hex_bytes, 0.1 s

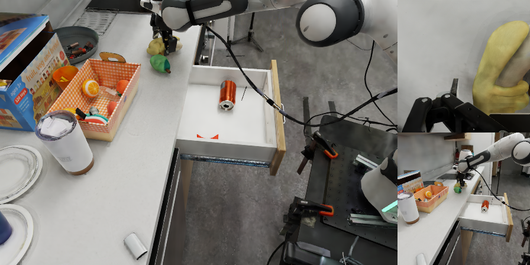R -147 591 914, -26 94 21, 51 32 -80, 86. Camera 809, 0 77 64, 100 0 0

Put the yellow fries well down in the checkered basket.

7F27E478A7FA7FF806071
